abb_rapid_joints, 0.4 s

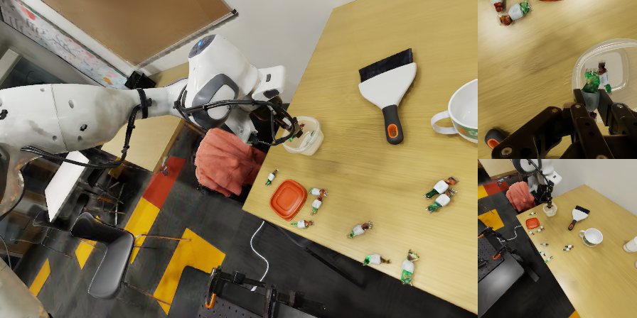R joints 12 33 -24 -111 21 142 13, 613 -112 134, 2 1 -100, 63 78 2, 20. Camera 239 -514 631, 37 72 -59, 26 -69 -67
MoveAbsJ [12.1,33.5,-23.7,-110.8,21.3,142.1,12.7], vmax, fine, tool0;
g_MoveTo 19.8;

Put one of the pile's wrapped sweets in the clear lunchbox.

MoveAbsJ [13.8,37.9,-22.7,-102.5,18.8,137.5,14.5], vmax, fine, tool0;
g_MoveTo 0.0;
